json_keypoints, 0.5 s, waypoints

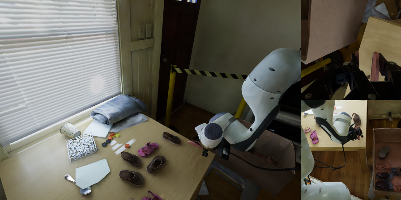R 518 80 58, 28 -48 -83, -47 69 -56, 37. Camera 176 702 754, 73 -45 -52, -51 -86 3
{"arm": {"points": [484.3, 137.1, 157.7, 531.8, 59.9, 74.0, 504.8, 99.3, 42.1]}}

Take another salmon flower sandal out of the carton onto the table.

{"arm": {"points": [490.3, 140.5, 127.2, 531.4, 77.3, 33.3, 522.3, 91.1, 22.1]}}
